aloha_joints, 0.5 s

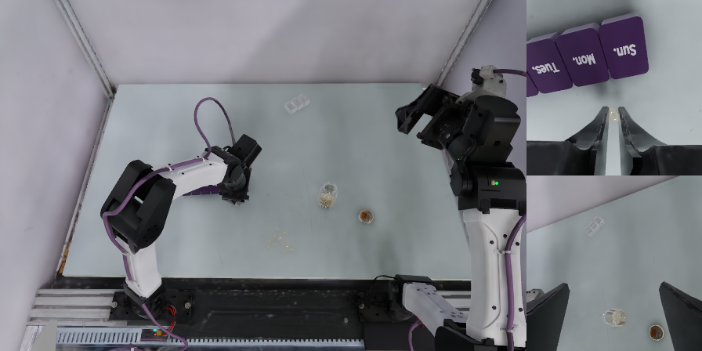R joints -3 57 78 -40 -6 21, 303 -293 382, 95 5 -32, -8 -92 -37, 85. L joints -36 107 67 -36 -8 -25, 295 105 24, 29 -4 -96, -16 -99 -1, 8. Camera -177 14 963, 51 2 -86, 1 -100 -1
[-0.621, 1.863, 1.175, -0.627, -0.145, -0.437, 0.10, -0.055, 0.998, 1.369, -0.702, -0.110, 0.367, 1.00]

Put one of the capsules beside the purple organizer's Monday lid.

[-0.604, 1.873, 1.181, -0.624, -0.146, -0.424, 0.02, -0.055, 0.998, 1.369, -0.702, -0.110, 0.367, 1.00]
